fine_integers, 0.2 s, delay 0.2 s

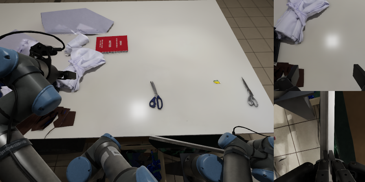R 79 -505 42, 3 13 -99, 98 -20 1, 4. L 376 364 415, 47 -2 -88, -1 -100 1, 88. Camera -4 41 949, 49 -1 -87, -3 -100 0
7889,-50492,4151,-23646,-19402,-1611,361,37630,36396,41493,30348,-83,7523,8758

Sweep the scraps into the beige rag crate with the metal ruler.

7946,-50580,5432,-23592,-19270,-1582,0,37630,36397,41498,30348,-82,7524,8760
